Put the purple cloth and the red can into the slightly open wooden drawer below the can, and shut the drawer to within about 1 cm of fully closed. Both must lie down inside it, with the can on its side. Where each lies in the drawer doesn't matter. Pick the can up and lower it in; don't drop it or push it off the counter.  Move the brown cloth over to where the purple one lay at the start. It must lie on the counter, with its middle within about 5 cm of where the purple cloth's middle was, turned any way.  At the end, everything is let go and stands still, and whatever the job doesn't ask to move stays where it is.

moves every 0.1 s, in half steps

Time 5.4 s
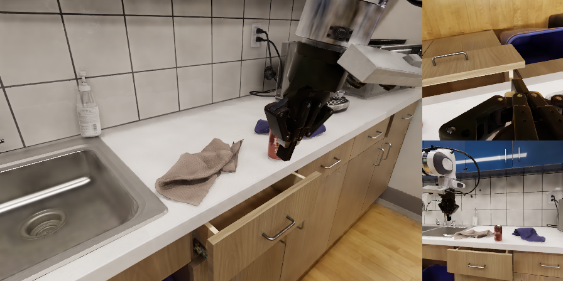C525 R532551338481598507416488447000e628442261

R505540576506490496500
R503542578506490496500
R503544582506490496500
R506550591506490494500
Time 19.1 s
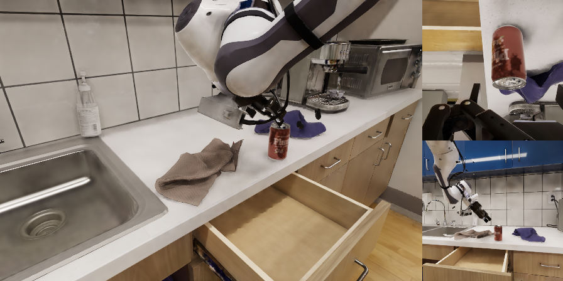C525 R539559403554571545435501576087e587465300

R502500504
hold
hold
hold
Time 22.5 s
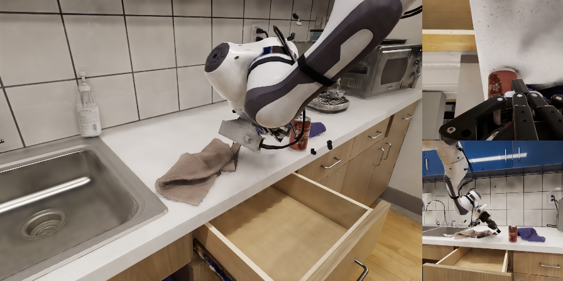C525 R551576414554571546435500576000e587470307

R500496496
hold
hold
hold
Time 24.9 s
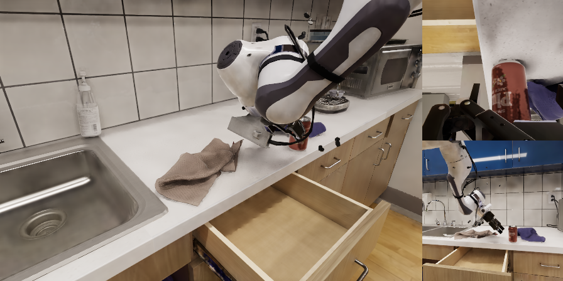C525 R558576418554571545437498578087e590470309

R540498533498494496500
R544498537498494496500
R544498537498494496500
R540498535498494496500
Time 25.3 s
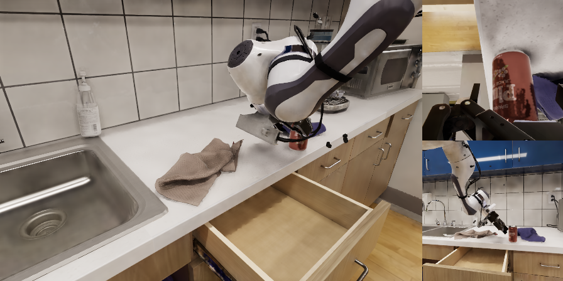C525 R564576423554571545437498578087e592470310

R530498528498494496500
R523500523498494496500
R519500519498494496500
R517500519498492496500
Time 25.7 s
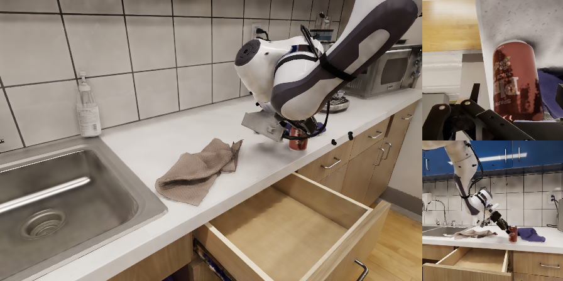C525 R568576425554571545437498578087e593470311

R517500519498492496500
R517500519496494494500
R517500517496494494500
R515500517498494496500
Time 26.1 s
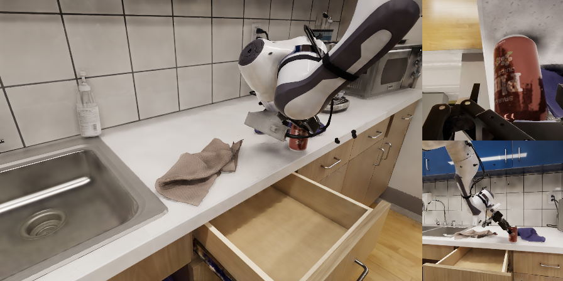C525 R570576427554571545437498578087e594470312

R511502517498494496460
R507502514498494496460
R505502510498494496460
R503502510498494496460
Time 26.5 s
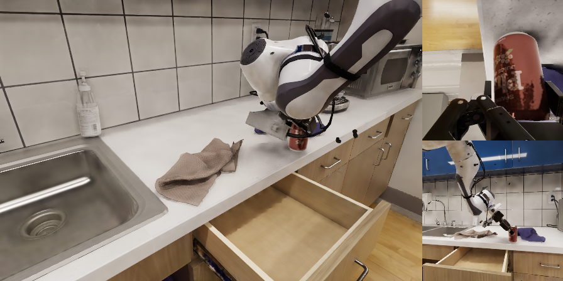C525 R570576427554571545437498578063e594470312

R503502510498494494460
R503502508498496496460
R504502506498496496460
R502502506500498498460
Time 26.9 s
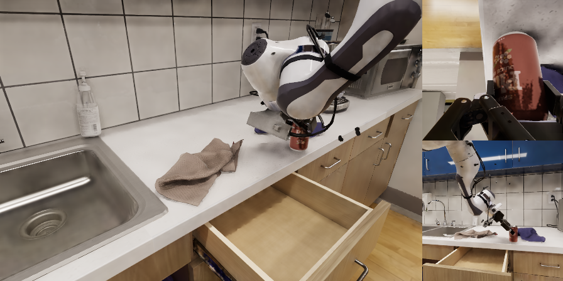C525 R571576428553571546435500576058e594470312

R500502504
hold
hold
hold
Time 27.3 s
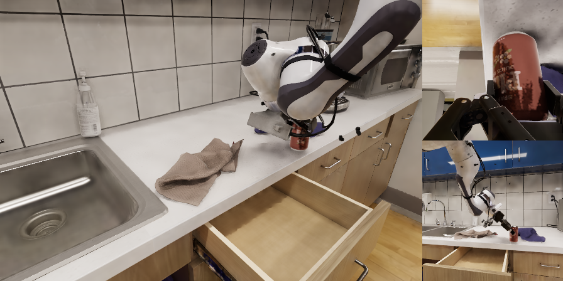C525 R571576429554571546435500576058e594470312

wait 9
R498490494498502502490
R497478490496502506490
R493452478489502511490
R492426463483500519490
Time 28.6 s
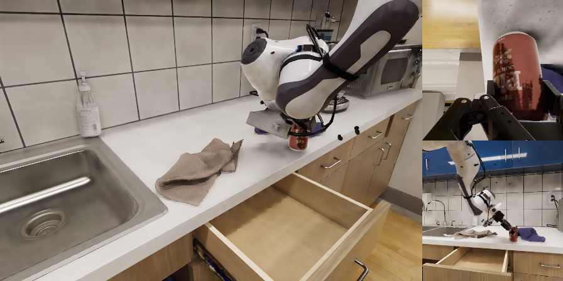C525 R570575428552573545435500576058e594469312

R488422435476500527490
R487422413474500530490
R494438409478498527490
R495458395478498525490
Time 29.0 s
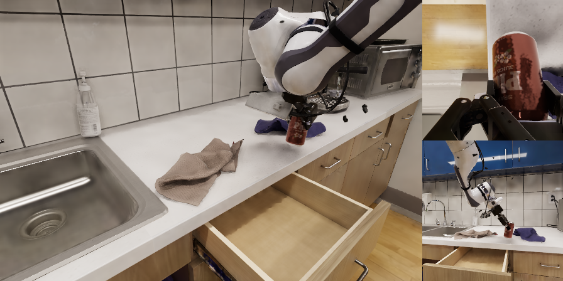C525 R567569421543583536436500577058e599463308

R493476385476498525490
R492486377476498529490
R496484400483498523490
R498482400483498523490
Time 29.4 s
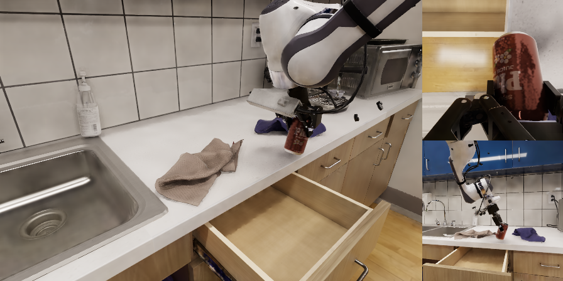C525 R564570409533590527436501577058e603458303

R497480394480498525490
R491482383478498527490
R498478404485496521490
R496480400485496523490
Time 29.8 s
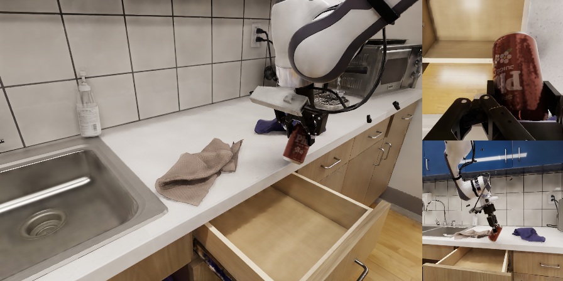C525 R561572398523596518436501577058e607454299

R495484393480498525490
R491486385478498529490
R487492383476498531490
R485496383476498533490
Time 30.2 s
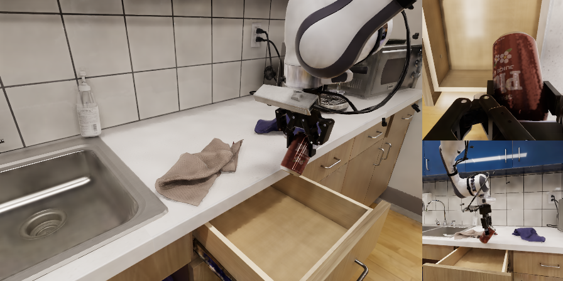C525 R557574386512599508436502577058e610452295

R489498393480498529490
R486506399478498531490
R482514401476498533490
R487510417480498529490
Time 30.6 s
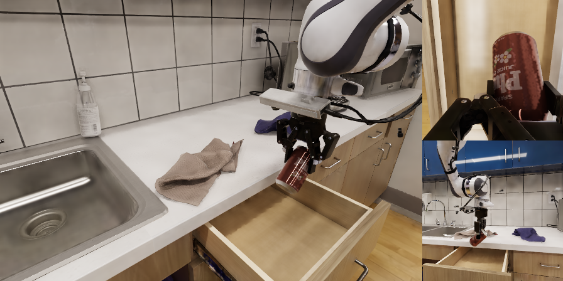C525 R553578373497600495435502576058e612450292

R485520425480500529490
R476528428478500533490
R480522441482500527490
R475536448480498529490
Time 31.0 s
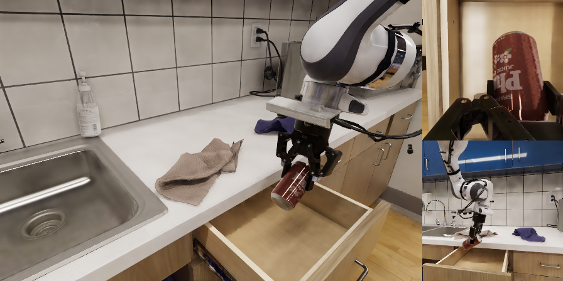C525 R549584364481596482435501576058e612451294

R469548452476498531490
R472540460480500527490
R468548462476500529490
R458552463474500532490
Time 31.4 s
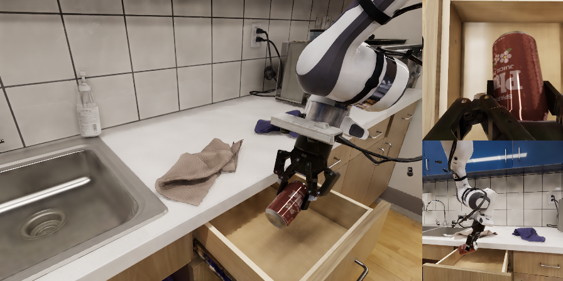C525 R546593358468591472435501576058e610454301

R460536471478500529490
R456542469476498531490
R450544467472498534490
R454528469476498531490
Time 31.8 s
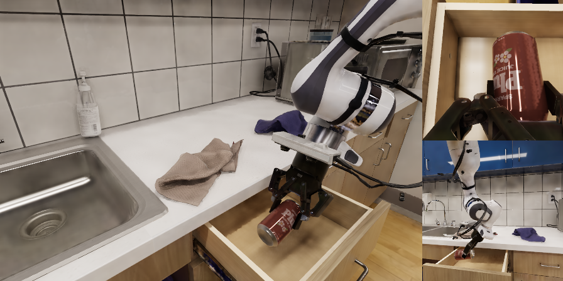C525 R542604355457582463435501576058e609461310

R456534469476498529490
R456536469478498527490
R458540467483498523490
R462540470487500519490
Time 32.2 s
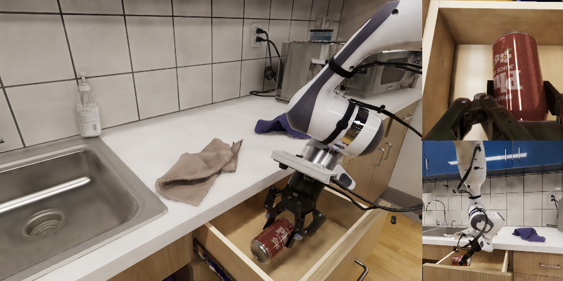C525 R538614351450575457435501576058e608469319

R467522478489500513490
R471514484493500510490
R473506488498500508490
R475504488498502508490
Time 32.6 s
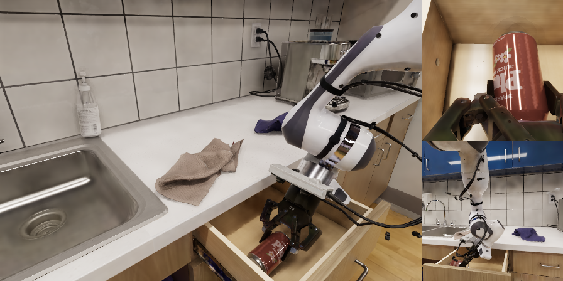C525 R537620349449573454434502575058e607475324

R479496491499502508490
R481496491500502506490
R482494493
R482492495
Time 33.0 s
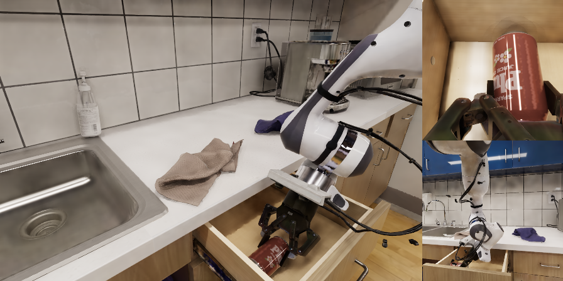C525 R536624348448572454435501576058e606477325

R484496495
R484502493
R486502493
R486506493
R486508493
R486508493
R486508493
R486508493
R486508493
R486508493
R488508493
R488508493
R489508491
R489508491498500504515
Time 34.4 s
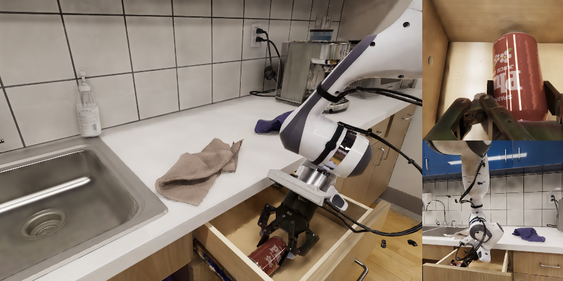C525 R535624348448572454435501576058e606478326

R488508493498500504515
R489508491498500504515
R488504493498500504509
R488496495
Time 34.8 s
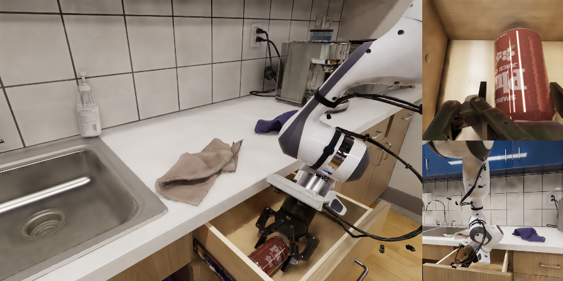C525 R535627347448571453434501575073e606480327

R492486499
R496482502
R500484502
R504488498
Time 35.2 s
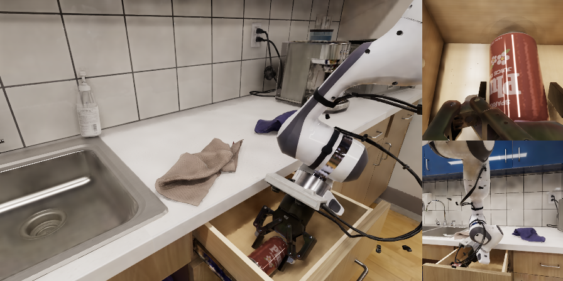C525 R533626348446570453435500576073e606480327

R504490496
R504490494
R512478499
R520464501
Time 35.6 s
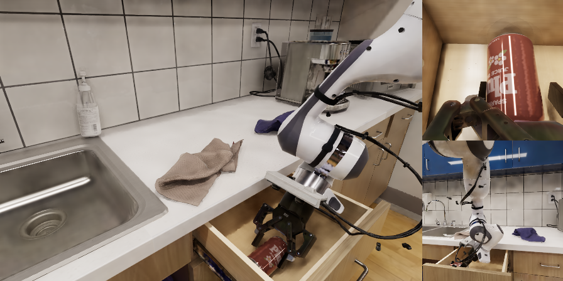C525 R533624349446571454435500576073e607478326

R535430516500502498500
R550398527
R564370538504506494514
R575356543507510488514
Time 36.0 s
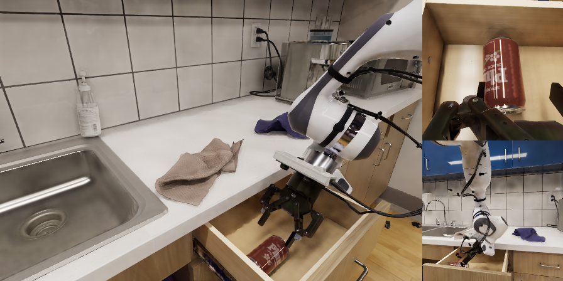C525 R538612356444572459437496578081e611470321

R580352541513516483511
R580354539517522479500
R578360539521526477500
R577368543526530476500
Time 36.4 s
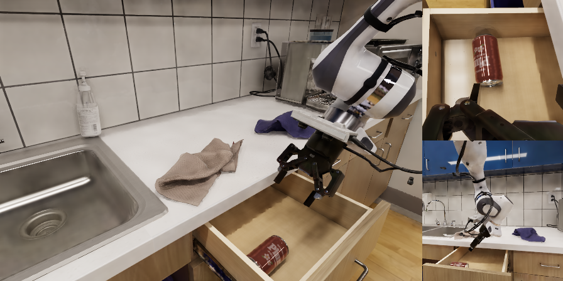C525 R547590366445579473446490583087e616456306

R571386557528532476500
R564398568530532474500
R548424573528530476500
R533444576523528479500
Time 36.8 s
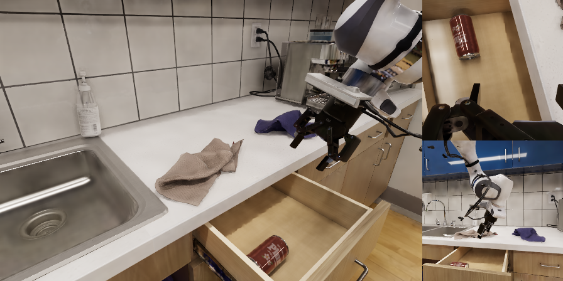C525 R556574378450587495458481589087e619448292

R523462574521526481500
R515478581519524483500
R508486589519524483500
R502486598519524485500
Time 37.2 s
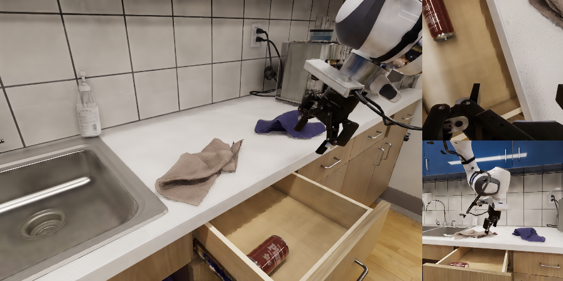C525 R559568389458590511466473590087e619447289

R495494578513518489500
R491500586513518491500
R492504596515520489500
R491504610517522487500
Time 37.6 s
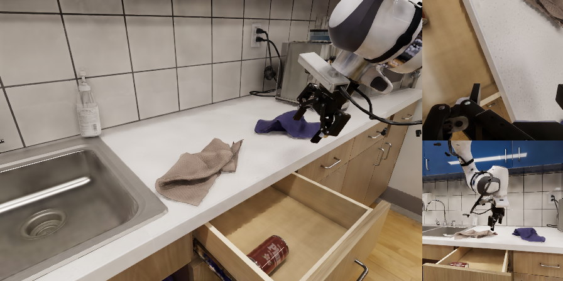C525 R560566398463590521472467590087e618448291

R488508593513518491500
R486508597513518491500
R485506603515518489500
R487504615519522487500
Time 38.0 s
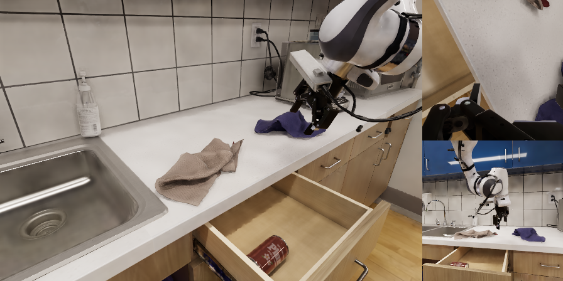C525 R561564412471590533479460589087e615451297

R486506597515518491500
R484508599517518491500
R485506605519518489500
R487504615521520487500
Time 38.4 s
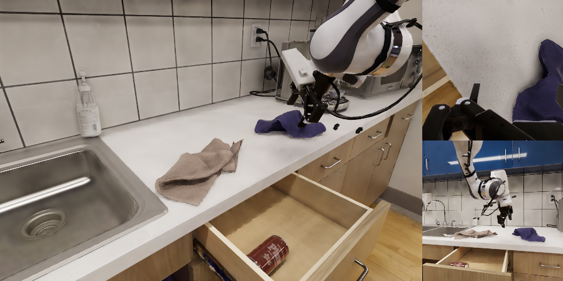C525 R561563424478588543485454587087e611454301

R486506597517518489500
R484506595517516489500
R484506591517516489500
R486504587517514489500
